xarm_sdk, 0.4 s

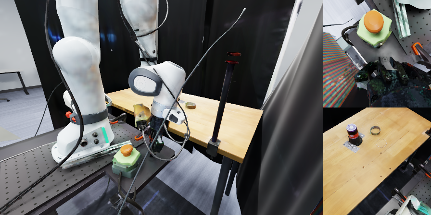R 120 -209 8, -21 14 -97, 55 83 0, 34. Camera -164 -537 383, 66 64 -39, 69 -72 0
arm.set_servo_cartesian([119.7, -209.0, 7.9, -180.0, -14.8, 146.3])
arm.set_gripper_position(346)

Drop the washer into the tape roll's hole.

arm.set_servo_cartesian([118.7, -205.1, -0.8, -180.1, -14.8, 146.5])
arm.set_gripper_position(335)
